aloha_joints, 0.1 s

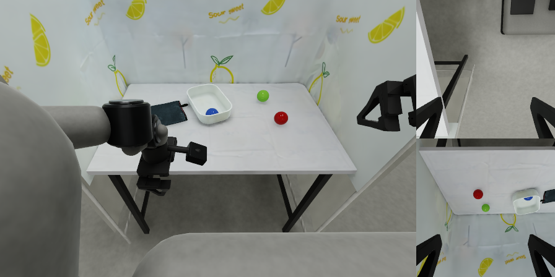R joints 60 87 124 -131 26 -67 -91, 321 -244 403, 56 4 -83, -2 100 4, 89. L joints -57 72 -75 -143 -5 59 -58, 350 170 192, 2 -1 -100, -100 2 -2, 89. Torso joints 658. Base. Camera 61 59 626, 69 0 -72, 0 -100 0
[-0.991, 1.263, -1.307, -2.487, -0.089, 1.022, -1.007, 0.99, 1.041, 1.526, 2.164, -2.282, 0.455, -1.166, -1.588, 0.99, 0.658, 0.000, 0.000, 0.000]

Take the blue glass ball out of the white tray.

[-0.991, 1.263, -1.307, -2.487, -0.089, 1.022, -1.007, 0.99, 1.041, 1.526, 2.164, -2.282, 0.455, -1.166, -1.588, 0.99, 0.658, 0.010, 0.002, -0.008]
